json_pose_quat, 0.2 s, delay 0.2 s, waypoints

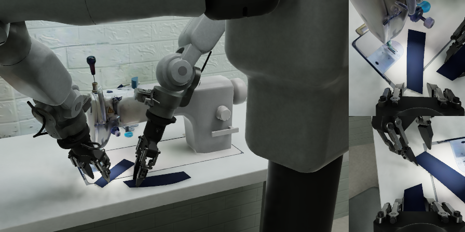R 423 57 12, 16 30 -94, 87 -49 0, 42. L 484 129 21, 18 -44 -88, -92 -39 0, 48. Camera -355 661 561, 68 -64 -35, -69 -72 0
{"right": {"position": [0.423, 0.057, 0.012], "rotation": [0.090, -0.850, -0.498, -0.149], "gripper": 0.042}, "left": {"position": [0.484, 0.129, 0.021], "rotation": [0.136, 0.809, -0.536, 0.201], "gripper": 0.048}}

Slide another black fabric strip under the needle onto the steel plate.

{"right": {"position": [0.422, 0.056, 0.012], "rotation": [0.089, -0.849, -0.499, -0.147], "gripper": 0.055}, "left": {"position": [0.486, 0.129, 0.020], "rotation": [0.136, 0.808, -0.536, 0.202], "gripper": 0.044}}
